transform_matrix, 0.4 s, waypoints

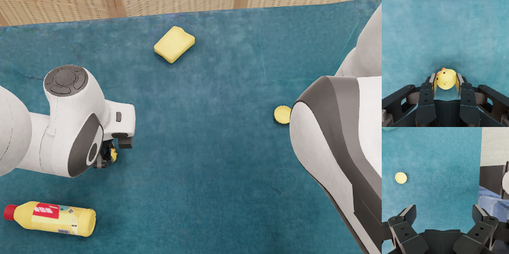R 327 -243 300, -1 -1 -100, -100 0 1, 85. L 430 172 32, 0 0 -100, -100 0 0, 30. Camera 104 -11 873, 41 -2 -91, -4 -100 0
right matrix: 0.004 -1.000 -0.007 0.327 -1.000 -0.003 -0.010 -0.243 0.010 0.008 -1.000 0.300; gripper: 0.085
left matrix: 0.003 -1.000 0.002 0.430 -1.000 -0.003 -0.003 0.172 0.003 -0.002 -1.000 0.032; gripper: 0.030

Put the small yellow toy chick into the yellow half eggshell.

right matrix: 0.004 -1.000 -0.008 0.328 -1.000 -0.003 -0.010 -0.278 0.010 0.008 -1.000 0.300
left matrix: 0.003 -1.000 0.004 0.436 -1.000 -0.003 -0.004 0.142 0.004 -0.004 -1.000 0.086; gripper: 0.000
